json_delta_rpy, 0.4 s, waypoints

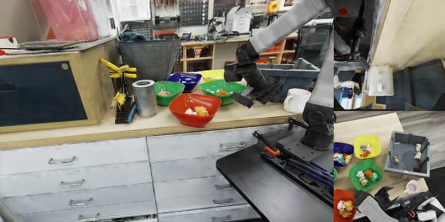R 220 -86 117, -3 -68 -73, 100 -6 2, 57. Camera -182 564 386, 82 -33 -48, -41 -91 -6

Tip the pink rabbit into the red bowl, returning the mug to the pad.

{"arm": {"position": {"x": -12.1, "y": -4.6, "z": 15.2}, "rotation": {"roll": -0.8, "pitch": 1.3, "yaw": -2.0}, "grip": 0.80}}
